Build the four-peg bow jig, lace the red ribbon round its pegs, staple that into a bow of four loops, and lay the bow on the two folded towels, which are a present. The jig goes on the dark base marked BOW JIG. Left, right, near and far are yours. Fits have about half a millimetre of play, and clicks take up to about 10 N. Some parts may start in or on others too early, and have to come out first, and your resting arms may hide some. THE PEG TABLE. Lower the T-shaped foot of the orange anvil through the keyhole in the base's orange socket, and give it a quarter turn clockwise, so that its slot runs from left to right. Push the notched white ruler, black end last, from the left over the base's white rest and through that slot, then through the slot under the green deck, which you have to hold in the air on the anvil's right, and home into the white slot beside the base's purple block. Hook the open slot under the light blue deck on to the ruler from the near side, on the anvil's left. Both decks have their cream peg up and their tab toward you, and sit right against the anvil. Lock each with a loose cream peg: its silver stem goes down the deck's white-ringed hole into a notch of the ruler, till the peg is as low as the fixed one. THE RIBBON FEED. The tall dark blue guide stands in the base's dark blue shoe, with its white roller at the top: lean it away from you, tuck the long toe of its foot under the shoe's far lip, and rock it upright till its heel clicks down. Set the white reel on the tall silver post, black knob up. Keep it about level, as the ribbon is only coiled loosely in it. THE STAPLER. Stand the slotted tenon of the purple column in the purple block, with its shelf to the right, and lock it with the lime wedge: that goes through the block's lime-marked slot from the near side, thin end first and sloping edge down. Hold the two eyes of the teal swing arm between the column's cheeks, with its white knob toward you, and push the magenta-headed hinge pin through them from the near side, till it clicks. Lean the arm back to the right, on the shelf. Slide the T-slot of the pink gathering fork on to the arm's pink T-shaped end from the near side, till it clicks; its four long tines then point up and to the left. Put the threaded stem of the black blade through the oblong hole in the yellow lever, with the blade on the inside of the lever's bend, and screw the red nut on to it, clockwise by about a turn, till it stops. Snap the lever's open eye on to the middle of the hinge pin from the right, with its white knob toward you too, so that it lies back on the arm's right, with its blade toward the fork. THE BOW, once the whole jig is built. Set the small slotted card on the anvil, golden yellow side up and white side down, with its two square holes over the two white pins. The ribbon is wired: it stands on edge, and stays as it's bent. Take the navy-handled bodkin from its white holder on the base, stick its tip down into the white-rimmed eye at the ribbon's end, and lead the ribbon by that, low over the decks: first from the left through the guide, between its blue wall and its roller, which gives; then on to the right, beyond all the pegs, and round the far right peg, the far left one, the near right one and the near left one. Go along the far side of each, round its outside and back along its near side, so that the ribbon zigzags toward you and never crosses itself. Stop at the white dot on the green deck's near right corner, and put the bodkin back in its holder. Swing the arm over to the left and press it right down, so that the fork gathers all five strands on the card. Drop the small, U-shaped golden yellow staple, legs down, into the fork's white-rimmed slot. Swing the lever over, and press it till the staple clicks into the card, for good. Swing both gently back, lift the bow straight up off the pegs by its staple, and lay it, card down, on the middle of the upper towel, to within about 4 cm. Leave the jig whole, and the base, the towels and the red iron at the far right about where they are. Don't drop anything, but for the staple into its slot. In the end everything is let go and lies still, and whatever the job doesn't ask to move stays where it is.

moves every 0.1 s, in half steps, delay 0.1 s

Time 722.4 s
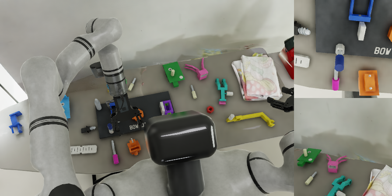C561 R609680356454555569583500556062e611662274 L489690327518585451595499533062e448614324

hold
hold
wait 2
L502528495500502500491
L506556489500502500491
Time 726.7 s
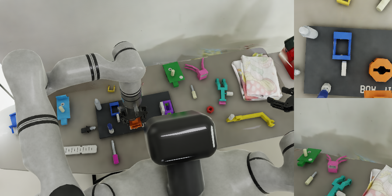C561 R609680356454555569583500556062e611662274 L492697340501600501596499527039e444605322

L506498543533506510490
L509500535529506507490
L508502523522506506490
L506508515515504504490
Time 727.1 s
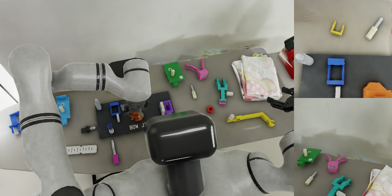C561 R609680356454555569583500556062e611662274 L493697348495597523597499524039e447602323

L506512508508502503490
L506514504505502502490
L506512504504502500490
L506512504504502500490
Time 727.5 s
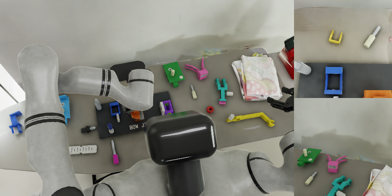C561 R609680356454555569583500556062e611662274 L493699351493595530597500523039e449603323

L504512505505500502490
L504512500504502500490
L505506496
L502502495
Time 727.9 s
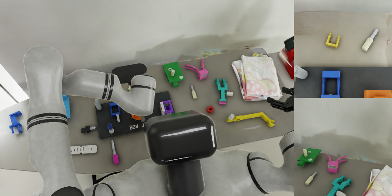C561 R609680356454555569583500556062e611662274 L493701353493594534598500522039e450605324

L500502496
L500502496
L500500496
hold
hold
